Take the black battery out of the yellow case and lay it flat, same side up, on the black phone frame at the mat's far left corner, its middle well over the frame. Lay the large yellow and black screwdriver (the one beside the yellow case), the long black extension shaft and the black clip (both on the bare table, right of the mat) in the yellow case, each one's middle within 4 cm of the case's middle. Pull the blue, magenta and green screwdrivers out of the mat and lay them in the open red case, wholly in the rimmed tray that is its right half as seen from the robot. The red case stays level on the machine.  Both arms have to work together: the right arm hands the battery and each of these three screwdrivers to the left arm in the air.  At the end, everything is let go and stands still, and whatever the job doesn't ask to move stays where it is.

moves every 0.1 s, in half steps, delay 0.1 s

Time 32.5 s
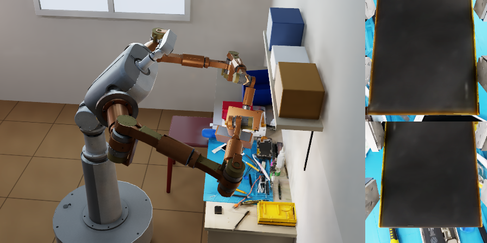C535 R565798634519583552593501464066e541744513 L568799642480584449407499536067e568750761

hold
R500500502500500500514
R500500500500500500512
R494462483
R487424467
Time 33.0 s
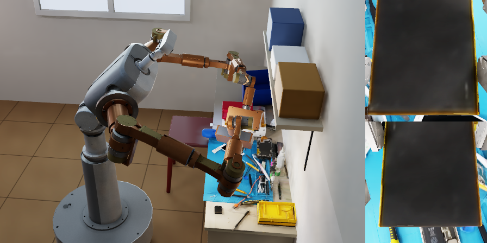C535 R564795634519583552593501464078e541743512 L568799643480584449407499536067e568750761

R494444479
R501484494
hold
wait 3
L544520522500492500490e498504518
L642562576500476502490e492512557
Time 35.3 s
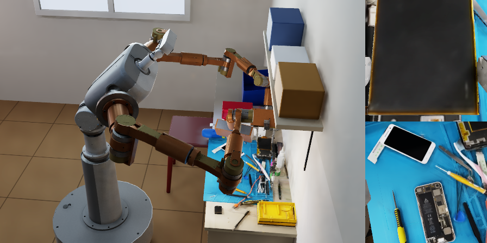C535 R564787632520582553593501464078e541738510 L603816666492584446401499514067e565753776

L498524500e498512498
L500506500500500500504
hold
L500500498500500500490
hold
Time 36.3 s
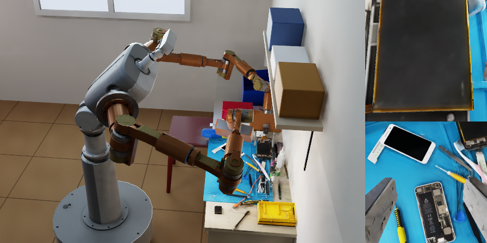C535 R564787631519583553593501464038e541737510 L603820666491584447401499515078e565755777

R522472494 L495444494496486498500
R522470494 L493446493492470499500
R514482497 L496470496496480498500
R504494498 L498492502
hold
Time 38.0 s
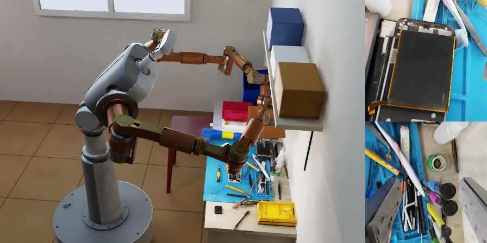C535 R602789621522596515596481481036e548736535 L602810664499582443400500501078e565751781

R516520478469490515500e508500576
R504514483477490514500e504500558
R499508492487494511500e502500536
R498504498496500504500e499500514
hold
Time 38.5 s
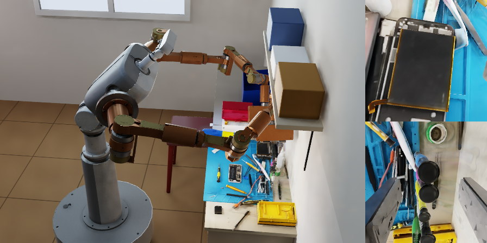C535 R604792617512599499599488490036e550736549 L602810664499582443400500501078e565751781

hold
hold
hold
R502512504e500506504
R505538510e499518510
R505544510e497520510
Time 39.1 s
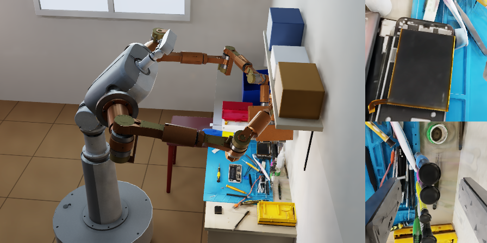C535 R604795618512599499599488490036e550737549 L602810664499582443400500501078e565751781

R501524506e499512506
R500506500
hold
hold
hold
R500500500500498500474 L500500500500464524473
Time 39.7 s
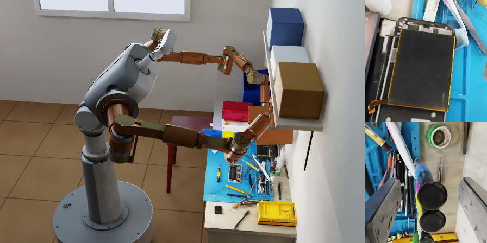C535 R604798618511599499599489490036e549740550 L602810664499582443400500501078e565751781

R500500500500498500474 L500500500499428550473
R500500500500500500491 L500500500500418556490
R500500500500500500495 L500500500502416556500
R500486502500500500495 L495486494499454514500
R500474504500500500495 L489474487499490474500
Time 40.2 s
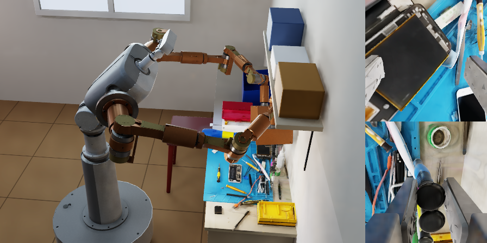C535 R604798618512599499599488490014e550739549 L601809663503582443427464443052e565750782

R497462506513494507505 L484470485500500464500
R491456507527488513500 L482470486502500462500
R486452503532488515500 L484470485502498464500
R482450502532488515500 L485470485502500462500
R490472501517494508500 L491482493500500478500
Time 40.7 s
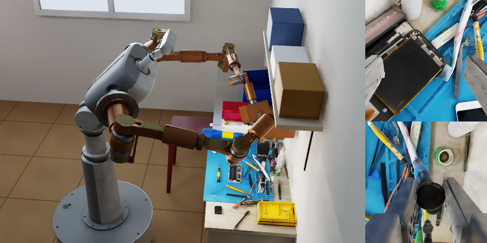C535 R602786621500598521600500499014e550738545 L598800660533577445420492441052e565749784

R498494498 L496496498
L500500500
hold
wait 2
L482490484e506496483
L442462444502502498500e518486440
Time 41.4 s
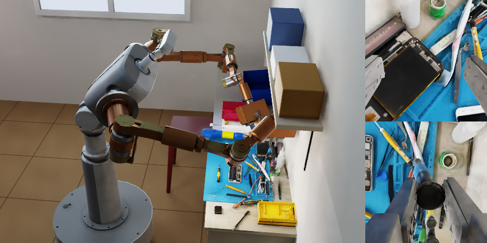C535 R602785620500597523600501499014e550738542 L596800659535576445420493440052e566748779

L398432408503502494500e526474395
L375412396501502490500e525464369
L383414413499502488500e516462378
L420442445497500490500e508472417
L466478477e503490466
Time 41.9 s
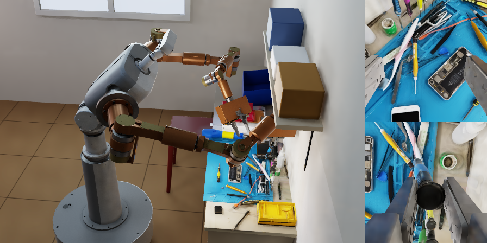C535 R601785620500597523600501499014e550738543 L571783639539574446419499441052e569743759

L493496495
hold
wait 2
R487500511506496503500e500510496
R452498537526488513500e494534484
R411486557547478525500e487562471
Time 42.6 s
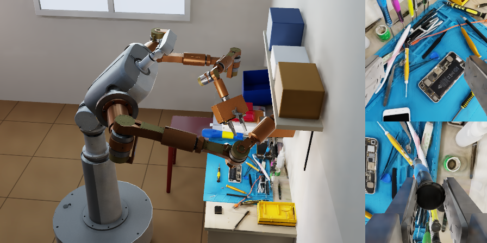C535 R596785624494595531600505503014e548743540 L568781637540573445419499441052e570742755

R393468557557474530500e480578464
R394450543559476530500e476578462
R414444523553482525500e476568464
R448460507534490515500e483542476
R482484500513496505500e493516491
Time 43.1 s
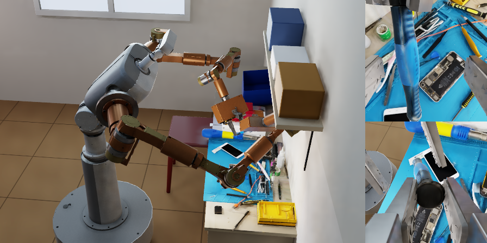C535 R573774634465568565594521528014e544757533 L568781637540573445419499441052e570742755

hold
hold
hold
hold
L502498502500500500460
L504498504500502500460
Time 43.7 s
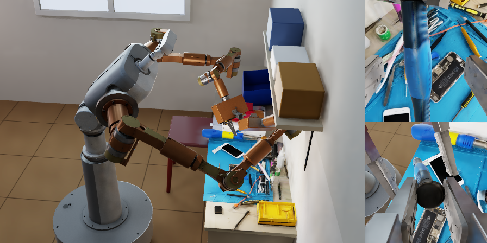C535 R572773634465567566594520529014e544759532 L568781637540573445419499441032e570742755

L502500502500502500477
L500500500500500500492
hold
hold
hold
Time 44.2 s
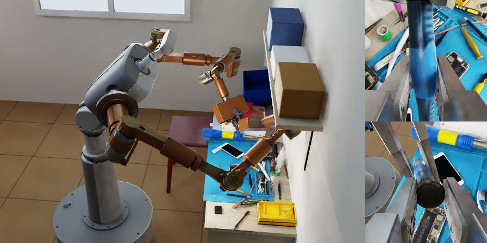C535 R572773634465567566594520529014e544759532 L569781637540573445419499441012e570742756

R500500500500500500522 L500500500502500500505
R500500500500500500522
R505468491500500500507
R513438485
R509454491
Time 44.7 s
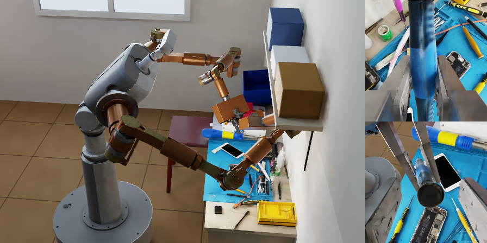C535 R573767632465566566594520529036e544757532 L569781638540574445419500441012e570741755

R504488498
hold
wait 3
L512506517502494504500e499502510
L541518562508476515500e499504532
L569534622517456528500e498508561
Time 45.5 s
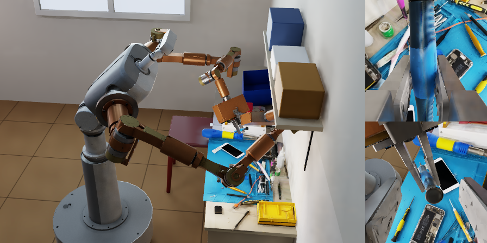C535 R574764632466566567594519529036e545754532 L571782641540576448422499438012e570741758

L576542673524442538500e492510583
L559542705527436546500e488510598
L530534718527438551500e483510604
L501518707525444552500e476508601
L482506679523452546500e475506587
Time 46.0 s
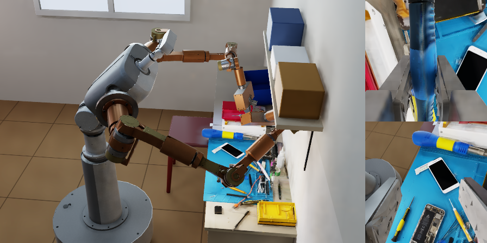C535 R574764632466566567594519529036e545754533 L584792695518598490471496404012e567744780

L474496637516466535500e477504569
L480494582508480521500e484504544
L491498531503492508500e494502517
L498500504
hold
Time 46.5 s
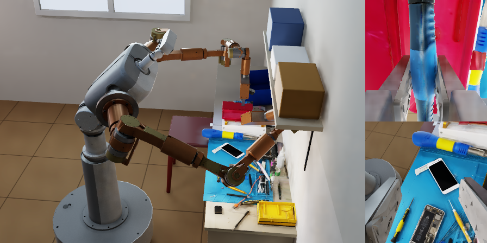C535 R574764633466566567594519529036e546754533 L580791715502600500489500401012e562746793

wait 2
L502532500e494516505
L502592500500500496500e485544513
L496604500e481550516
L494554503e489526509
L498512502
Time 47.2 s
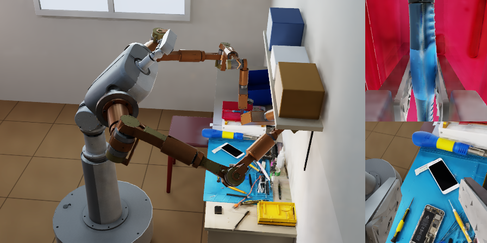C535 R574764633466566567594519529036e546754533 L580807714503600500489500401011e560752795

hold
hold
hold
L500500500500500498514
L500500500500500498510
L497454494
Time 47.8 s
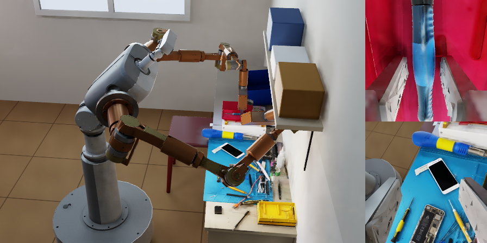C535 R574764633466566567594519529036e546754533 L580807715504600500489500401023e561751794

L493410489
L497436488
L500482496
hold
hold
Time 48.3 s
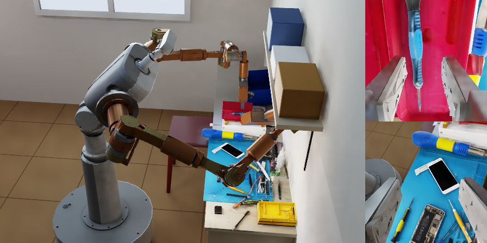C535 R574764633466566567594519529036e546753534 L580795713505600499489499401022e563747792

hold
R502512502494502499500e502494504
R515544507475506494500e507476513
R534578503455514488500e515454527
R555596488440520480500e518438534
R575596462431524471500e518426536
R592574438432526463500e514420537
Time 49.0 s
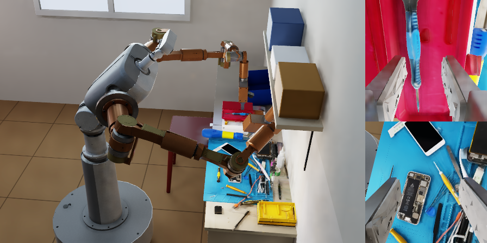C535 R585786628484593534599515506036e548743538 L580795712505600499489499401022e563747792

R599544424440524460500e509424531
R587516429452520465500e506440523
R557500452470512477500e504460518
R522498482489504491500e501484506
R504498498
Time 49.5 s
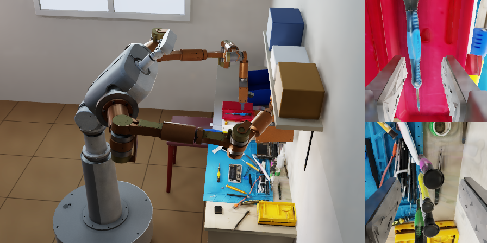C535 R603792614511599499599489491036e550730544 L580795712505600499489499401022e563747792

hold
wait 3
R502514502e500508500
R504540504e500520502
R504544504e498524502
R502524502e500514500
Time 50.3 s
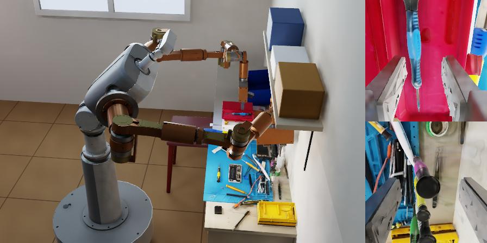C535 R604796614511599499599489490036e550731545 L580795712505600499489499401022e563747792

R500506500
hold
hold
hold
R500500502500500500473 L502500500500500500529
R500500500500500500473 L500500500500500500529
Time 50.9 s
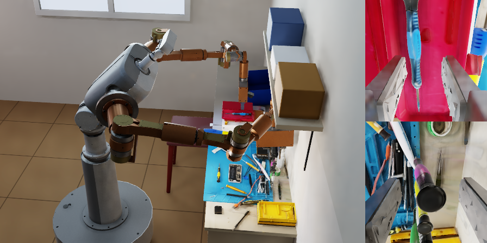C535 R604798614511599499599489490018e550733545 L580795712505600499489499401040e563747792

R500500500500500500491 L500500500500500500511
R500500500500500500495
R500500500500500500495
R500500500500500500495
R500500500500500500505
hold
R500488502 L499488490495512490500
R500474504 L498476478490524481500
R495462507515494505500 L498470476488528479500
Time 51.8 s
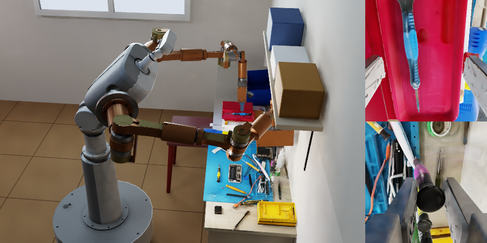C535 R604796614511599498599489490014e550732544 L579793710511599495480497402051e562747793

R489456507527488511500 L500470476488528479500
R486454501532488515500 L500470476486526479500
R482450502532488517500 L498470476486526479500
R490472499517494510500 L499482488493514487500e495516507
R500494498 L500496498e498514496
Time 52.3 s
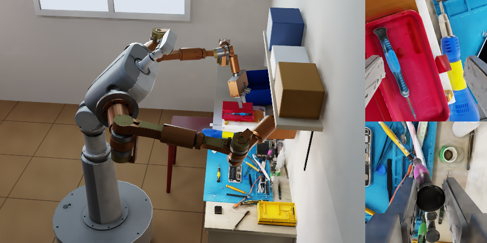C535 R601785617500597523600501499014e550731537 L579786705525595481458493410051e561747797

hold
hold
hold
L503500470498506496500e508500481
L512500394490518483500e526498435
L507494306483534470500e541494381
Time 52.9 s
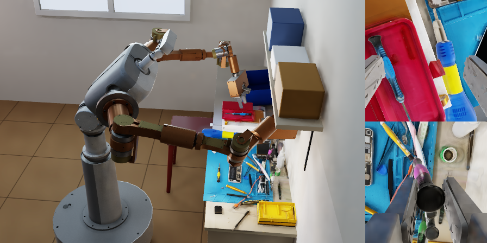C535 R601785617500597523600501499014e550732537 L580786699528593477455492411051e562748792

L484486248478548462500e543488343
L451478238478554458500e532482334
L430476276480552464500e518482354
L442482357488536477500e507488405
L474492444495512490500e502494460
